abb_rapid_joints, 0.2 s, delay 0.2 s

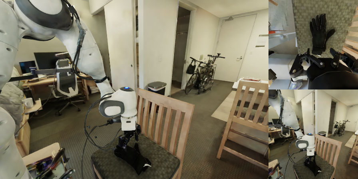R joints 27 26 -22 -143 37 165 57, 449 -25 143, 0 -1 -100, 100 10 0, 87. Camera 162 -405 658, 61 71 -34, 75 -66 -3
MoveAbsJ [26.9,26.4,-22.4,-142.5,36.6,164.8,57.1], vmax, fine, tool0;
g_MoveTo 87.4;

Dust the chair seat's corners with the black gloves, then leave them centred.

MoveAbsJ [26.8,26.0,-22.7,-142.2,35.3,163.6,57.8], vmax, fine, tool0;
